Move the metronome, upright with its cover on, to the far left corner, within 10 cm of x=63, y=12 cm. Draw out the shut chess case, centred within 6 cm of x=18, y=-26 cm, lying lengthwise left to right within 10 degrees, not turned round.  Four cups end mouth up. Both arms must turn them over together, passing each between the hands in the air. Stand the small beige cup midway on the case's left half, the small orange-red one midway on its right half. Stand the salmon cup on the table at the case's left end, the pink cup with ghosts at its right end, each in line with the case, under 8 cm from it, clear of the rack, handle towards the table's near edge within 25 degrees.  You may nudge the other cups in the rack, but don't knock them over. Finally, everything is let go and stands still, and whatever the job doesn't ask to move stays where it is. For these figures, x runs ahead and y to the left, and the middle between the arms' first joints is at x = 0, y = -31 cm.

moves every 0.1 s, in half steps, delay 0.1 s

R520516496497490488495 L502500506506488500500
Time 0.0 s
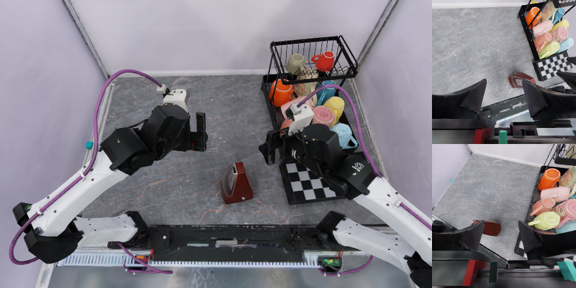C560 R534671350455544578589516543087 L477662351529560575596483477087

R541532492493480475495 L501500512511478501500
R566544491490476465489 L511504509515474502500
R575546486491470461492 L515508510518472503500
R564540483492470467494 L515506510517474501500
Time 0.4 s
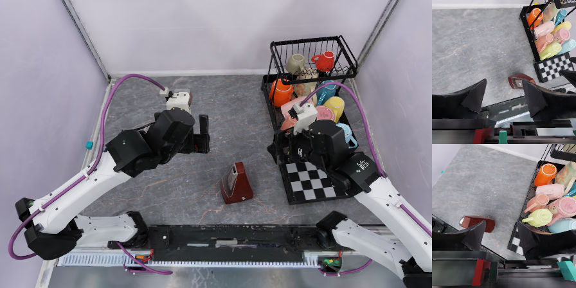C560 R544676351458553574589507545075 L479664350524558578597486481087

R561538482492468467491 L517504509519472501500
R562538484492466467491 L521502508519472501500
R563536486492468467494 L523504508519474501500
R570536490492470465491 L524506505519474501500
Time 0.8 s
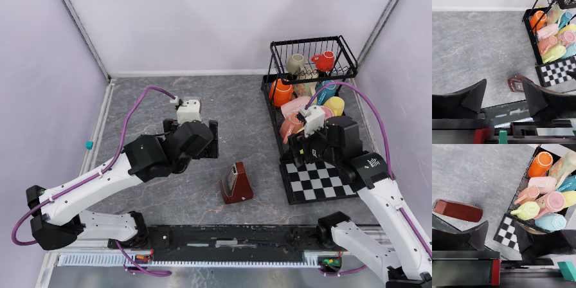C560 R555681350461561569586497551067 L483666349518555581598489486087

R568534490492468465491 L522506504521474502500
R569530492492468465494 L523506501521474502500
R572524497494468466491 L523508500522474504500
R571520500497470468491 L519508501521474506500
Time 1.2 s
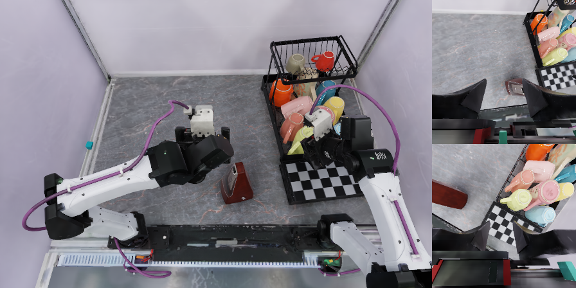C560 R568689350467572561580487558057 L490670347511551585599492492087

R573514506497470468493 L518502499523476506500
R545500505501474477500 L507488504520480503500
R548500507501474477491 L509478503521482500500
R555500509501476475491 L509476503523482500500
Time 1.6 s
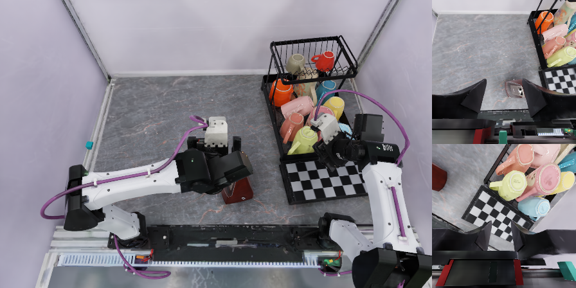C560 R580694350474580554573480565048 L494676345503548588600498498087

R572506512500476471494 L521480500523482501500
R555500511500482477500 L513484502520486504500
R557502510499480475491 L511484503520486503500
R564502510500480471491 L512480505520486503500
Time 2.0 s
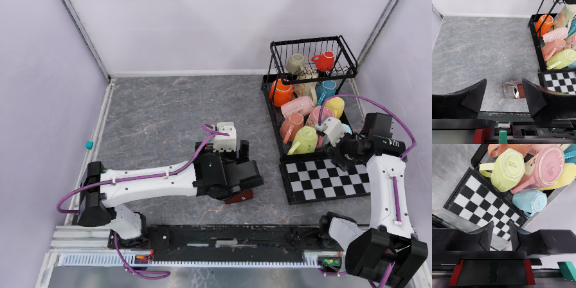C560 R590698350479584550566474570040 L498678344498544590600499502087

R583510511496480466493 L523478501521488502500
R566504512498486471500 L518480503520490503500
R567504514498484471491 L513486502518492503500
R574504518499482467491 L511484503517492501500
